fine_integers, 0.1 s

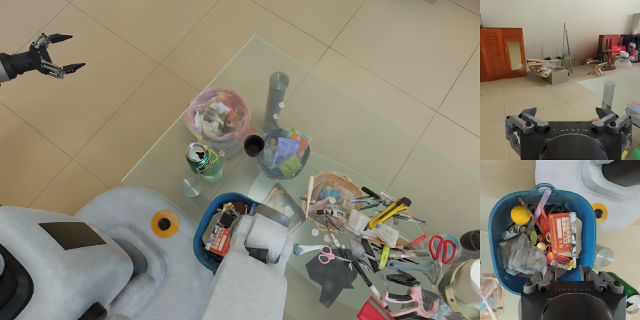R 322 -204 143, 7 28 -96, -22 94 26, 39. L 421 446 165, 89 -37 -27, -39 -92 0, 102. Camera 260 -276 1001, 22 18 -96, 63 -78 0
32215,-20355,14258,-3181,29965,4137,3867,42062,44591,16504,22858,-4619,17261,10180

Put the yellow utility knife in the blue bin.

36303,-22317,13939,-2326,29692,3805,3910,42062,44591,16504,22858,-4619,17261,10180
